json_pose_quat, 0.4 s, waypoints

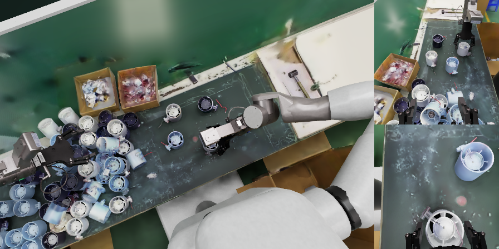R 263 -99 39, 2 50 -87, 100 -4 0, 70. L 379 260 246, 9 -86 -50, -99 -11 0, 70. Camera 152 48 983, 21 -9 -97, -40 -91 0
{"right": {"position": [0.263, -0.099, 0.039], "rotation": [0.179, -0.697, -0.668, -0.188], "gripper": 0.070}, "left": {"position": [0.379, 0.260, 0.246], "rotation": [0.332, 0.646, -0.578, 0.371], "gripper": 0.070}}

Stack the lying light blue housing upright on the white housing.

{"right": {"position": [0.261, -0.121, 0.098], "rotation": [0.179, -0.697, -0.669, -0.189]}, "left": {"position": [0.379, 0.260, 0.245]}}
